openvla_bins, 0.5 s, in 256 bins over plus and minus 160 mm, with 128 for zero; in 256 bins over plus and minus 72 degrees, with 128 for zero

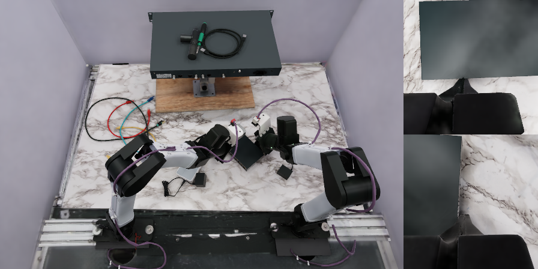R 221 35 1056, -52 -18 84, 72 -61 32, 0. L 100 63 1033, 60 -11 79, 63 67 -39, 0. Camera 965, 0 -49 -87

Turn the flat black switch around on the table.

123 138 123 128 133 136 0 126 120 132 129 127 126 0
